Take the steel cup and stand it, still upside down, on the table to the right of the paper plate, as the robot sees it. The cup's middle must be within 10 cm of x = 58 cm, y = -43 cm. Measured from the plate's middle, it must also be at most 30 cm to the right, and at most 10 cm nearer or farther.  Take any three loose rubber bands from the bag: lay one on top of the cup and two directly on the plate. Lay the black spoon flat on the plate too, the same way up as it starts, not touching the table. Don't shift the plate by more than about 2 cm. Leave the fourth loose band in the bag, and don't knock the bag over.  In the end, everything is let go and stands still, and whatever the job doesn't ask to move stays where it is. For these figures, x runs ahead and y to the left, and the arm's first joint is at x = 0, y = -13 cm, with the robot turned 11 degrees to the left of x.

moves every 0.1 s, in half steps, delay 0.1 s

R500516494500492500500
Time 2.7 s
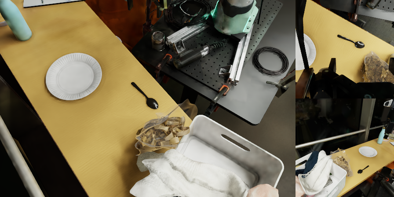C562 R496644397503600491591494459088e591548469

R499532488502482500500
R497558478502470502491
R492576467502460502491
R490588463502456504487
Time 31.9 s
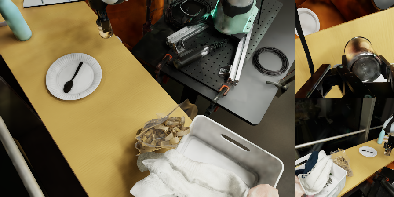C562 R452700437500600501533501405055e546564425

R384520492498508502490
R382522492498510502490
R384524492498512502490
R385526488498514502490
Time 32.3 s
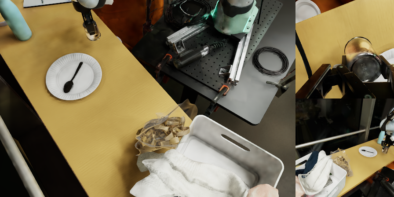C562 R438703437501600501529501404055e536573422

R387532489498512502490
R393534487498510504490
R413526488498508504490
R431530489496506504490
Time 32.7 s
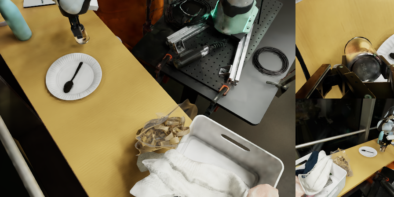C562 R426709437501600502525502403055e528582420

R447528488496504504490
R455526487496502504490
R461520487496502504490
R467514488496502504490
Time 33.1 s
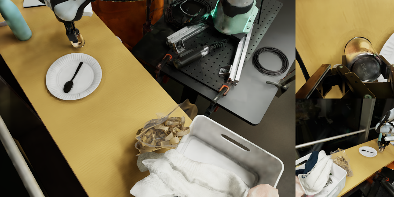C562 R422714436501600503524502403055e523588420

R471510490494504504490
R475506490494504504490
R477504490494504504490
R479504491496502506490
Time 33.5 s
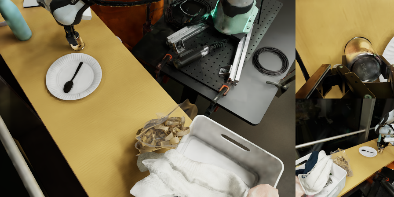C562 R421718436502600502524502403055e521592420

R479504491496502506490
R477500490496502506490
R477498490496502506490
R479498491496502506490
R479498491496502506490
R479498491496502506490
R479498491496502506490
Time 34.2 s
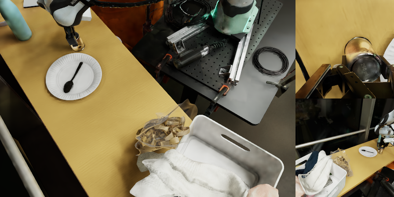C562 R421719436502600502524501403055e521593420

R482498493498502506490
R486498497
R490498499
R490498499
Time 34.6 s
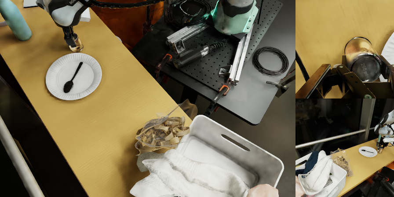C562 R419719435501600501523500403055e520593420

R494498502
R496498502
hold
hold
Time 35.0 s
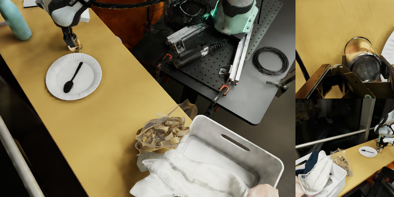C562 R418719435500600501522501403055e520593420

hold
hold
R502496500498498500522
R502496500498498500521
R502496500500498500521
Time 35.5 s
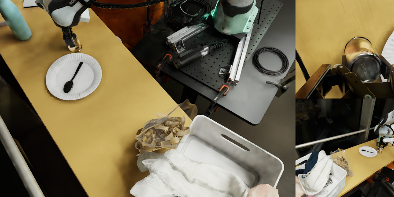C562 R418719435500600501523501403061e520593420

R502496500500500500515
R502466498500500498507
R502438498
R513396489
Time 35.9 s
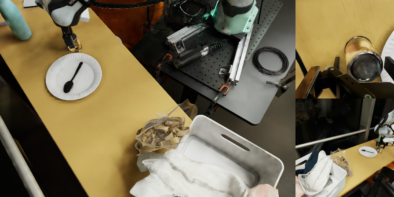C562 R417718435499600500523501403076e521593420

R531362480
R557372460
R580396445500504494500
R581438457501504492500
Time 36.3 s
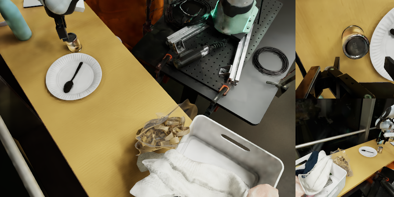C562 R417700430496600499525500403076e526584420

R589462458503504492492
R591474458505504492492
R591472454504506494494
R592468446504506496500
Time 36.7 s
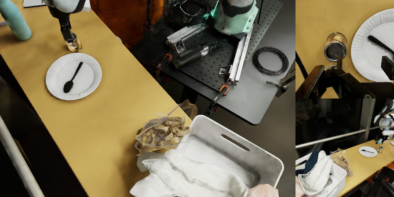C562 R425696422498600499525499403068e533577419

R590464442504506496500
R590462444504506498500
R590462446502506498492
R590462448502504498492
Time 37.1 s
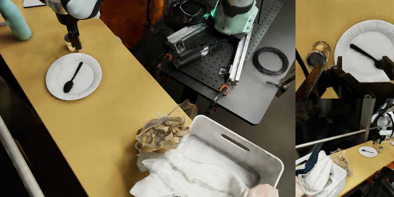C562 R435692410499600499524499403067e541571417

R588464450502504498494
R588464450
R588466448504506498500
R586466450504506500500
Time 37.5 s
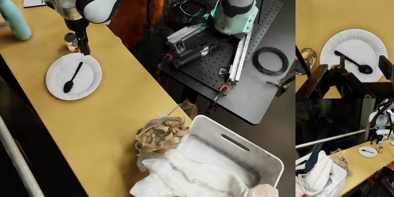C562 R444688401500600499524499403061e548566417

R586466448502506500493
R586466448502506500493
R583468451502506498494
R583468451
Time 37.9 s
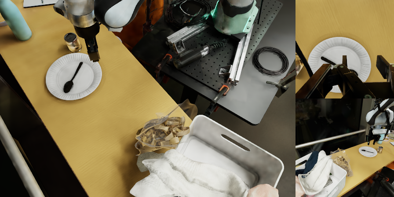C562 R455683389499600499524500403054e556561419

R583468451
R581468453
R583468451502504498493
R583468451502504498493
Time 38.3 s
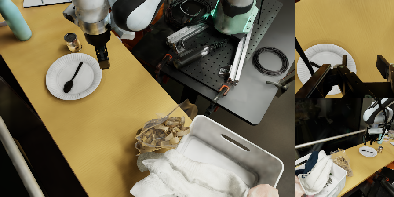C562 R464679378499600499523499403052e561558422

R583470453502506498495
R583470453504506498500
R583470453504506496500
R583472455504504496500
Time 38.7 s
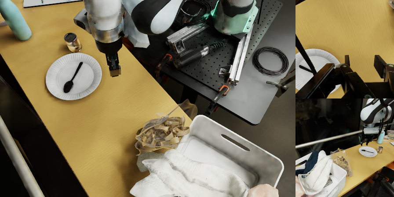C562 R473675368498600499523499403046e565555424

R583472455504504496492
R585472456504504496492
R583472455504504494494
R583470455504506494500
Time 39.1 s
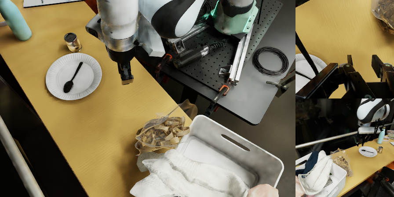C562 R482672359498600498523498403038e568554426

R581470455506506496500
R577468455506506496500
R575468453508504497492
R573468453508504497492
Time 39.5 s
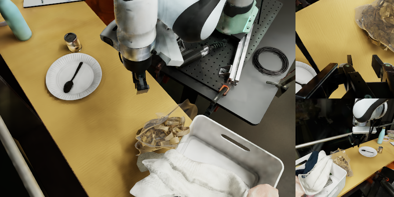C562 R494667347499600497522497403038e571553427

R569468454508504499494
R567470452508506499496
R567472452508506499500
R567474452510506499500
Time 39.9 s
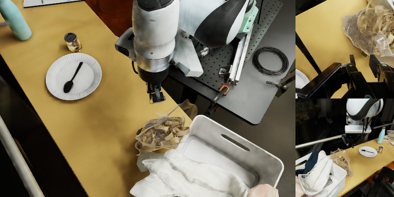C562 R504663337500600496522496403027e573553426

R565478452510506501494
R565484450510506501494
R562490448510506501495
R553508453512506501500
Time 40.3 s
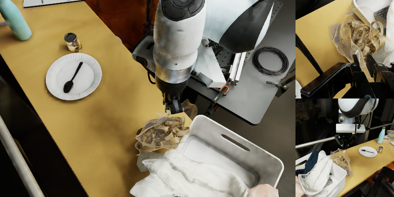C562 R513660328501600495522495403020e575553425

R545520459512506503500
R536528466510506501500
R530528474510506501500
R524524478508506501500
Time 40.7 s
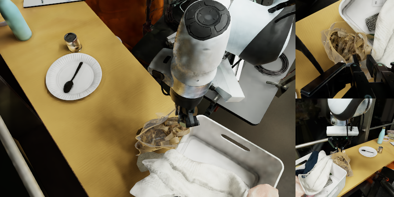C562 R521661321500600497522497403020e577554421

R515516487508506501500
R511518493506506500500
R506520496506506498500
R506522498506506498500
